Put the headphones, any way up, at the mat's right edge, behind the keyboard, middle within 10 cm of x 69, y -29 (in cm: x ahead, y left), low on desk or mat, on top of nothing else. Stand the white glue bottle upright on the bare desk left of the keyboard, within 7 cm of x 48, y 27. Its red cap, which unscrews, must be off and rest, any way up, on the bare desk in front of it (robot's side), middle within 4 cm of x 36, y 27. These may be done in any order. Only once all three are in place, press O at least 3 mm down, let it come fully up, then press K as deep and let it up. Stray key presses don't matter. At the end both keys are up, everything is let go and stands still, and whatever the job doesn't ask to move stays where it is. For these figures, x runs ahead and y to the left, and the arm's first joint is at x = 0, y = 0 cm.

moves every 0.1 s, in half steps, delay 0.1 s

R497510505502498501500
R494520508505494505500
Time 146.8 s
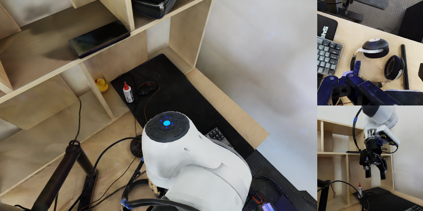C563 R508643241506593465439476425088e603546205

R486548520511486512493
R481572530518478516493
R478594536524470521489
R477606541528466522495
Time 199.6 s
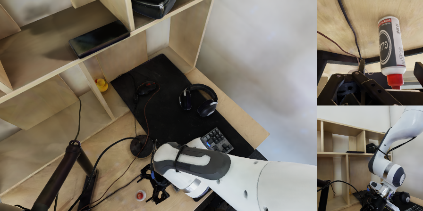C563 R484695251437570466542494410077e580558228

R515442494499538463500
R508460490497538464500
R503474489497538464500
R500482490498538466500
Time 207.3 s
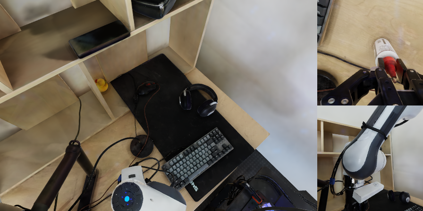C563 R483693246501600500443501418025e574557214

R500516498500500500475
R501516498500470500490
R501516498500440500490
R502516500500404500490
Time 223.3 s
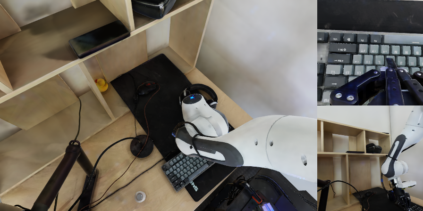C563 R553708286526588460418499443000e581565241

R509514471
R507518480
R506514482
R504510484
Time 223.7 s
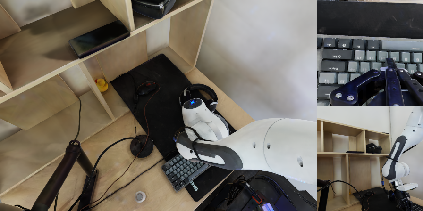C563 R553711284526588460418499443000e581565241

R500500500500500500500
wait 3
R500490500
R500480500
R501452498500500500514
R503426495500500500509
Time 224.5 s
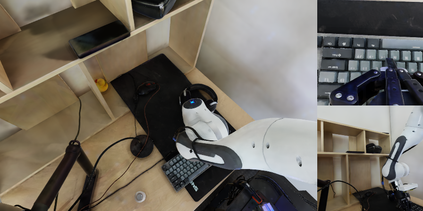C563 R553711285526588461418499443002e581564241

R508396490500500500533
R511372485500500498524
R518360481500500498540
R523356478499500496540
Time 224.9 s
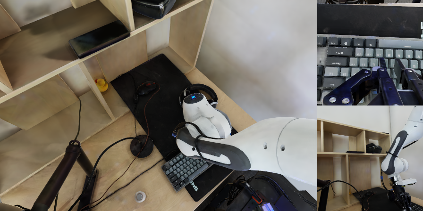C563 R551699286524589461418497443029e585560237

R528370479499500496540
R530386478500500494540
R530414480500500494540
R531436482500500492533
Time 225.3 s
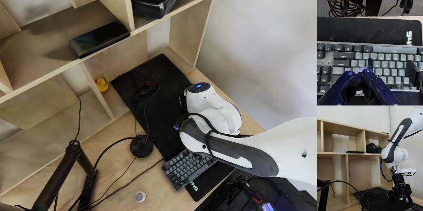C563 R551684285523589460418496444063e590555230

R531458484500500492525
R532470486502500491516
R530478486502500491507
R530478486502500491500
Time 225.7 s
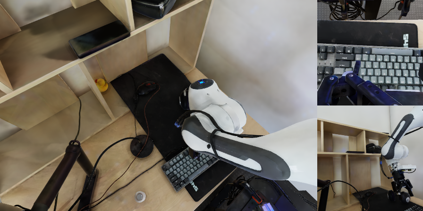C563 R551681284523589460418495444088e592554228

R530478486502500491500
R530478486502500491500
R523480486502500493500
R516484488
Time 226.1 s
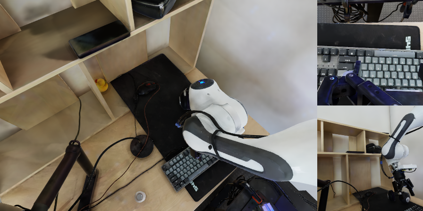C563 R554680284525588460418498443088e593553227

R506490490
R500496494
hold
R498504500
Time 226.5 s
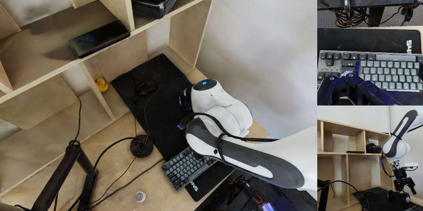C563 R555678282526588461417499444088e594552225

R499506504
R499504504
R497504505
R497504505
R497504505
R497504505
R497504505
R497504505
R495502505
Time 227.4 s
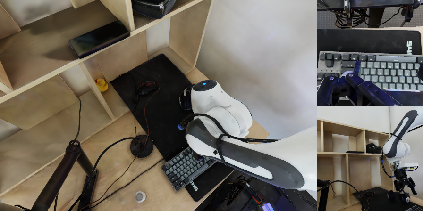C563 R555679282526588461417499444088e594552225

R495502505
R495500505
R497500503
hold
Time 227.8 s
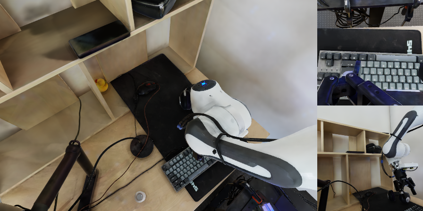C563 R555679283526588461417499444088e594552226

hold
hold
hold
hold
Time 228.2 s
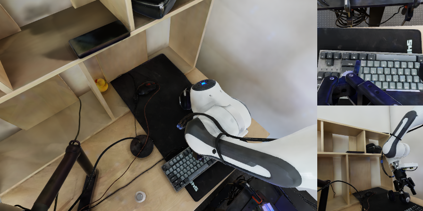C563 R555679283526588461417499444088e594552226

hold
hold
hold
hold
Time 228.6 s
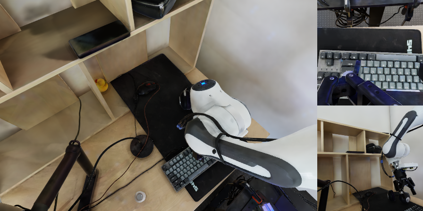C563 R555679283526588461417499444088e594552226

hold
hold
hold
hold
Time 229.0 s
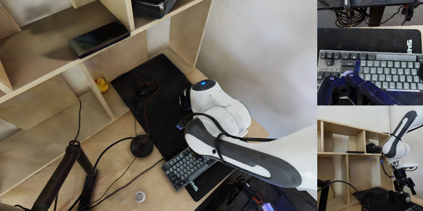C563 R555679283526588461418499443088e594552226

done
